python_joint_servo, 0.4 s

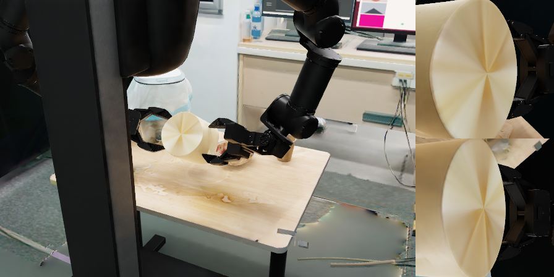R joints -59 -35 144 -72 14 -26 -55, 245 -54 141, 24 94 -24, 61 5 79, 85. L joints 9 32 -22 -69 -61 -56 11, 244 62 138, 35 -90 -25, -60 -1 -80, 85. Camera -789 -568 680, 82 40 -42, 44 -90 0
right.servo_j([-1.031, -0.603, 2.508, -1.264, 0.245, -0.462, -0.966])
right.gripper.move(0.085)
left.servo_j([0.164, 0.557, -0.389, -1.204, -1.064, -0.983, 0.190])
left.gripper.move(0.085)

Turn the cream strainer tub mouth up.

right.servo_j([-0.966, -0.505, 2.478, -1.047, 0.513, -0.428, -1.205])
right.gripper.move(0.080)
left.servo_j([0.027, 0.547, -0.511, -1.114, -1.485, -0.975, 0.693])
left.gripper.move(0.080)
